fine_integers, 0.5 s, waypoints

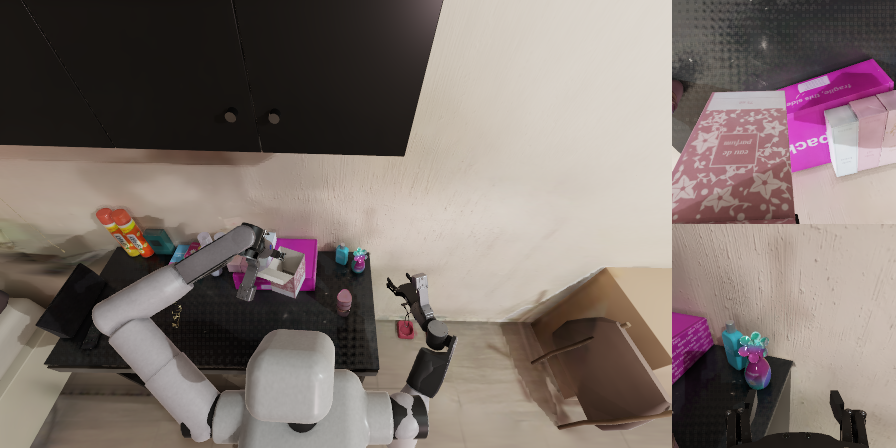R 465 -313 212, 92 28 -28, 29 -96 -1, 70. L 470 132 342, 47 -11 -88, 31 95 4, 3. Camera -107 -45 1167, 66 -2 -75, 0 -100 3
46545,-31259,21190,-23516,-3321,-17654,7040,47009,13177,34248,4228,26040,-535,254

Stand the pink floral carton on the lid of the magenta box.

46545,-31258,21191,-23516,-3321,-17654,7040,60196,15025,28904,3617,26436,-862,0
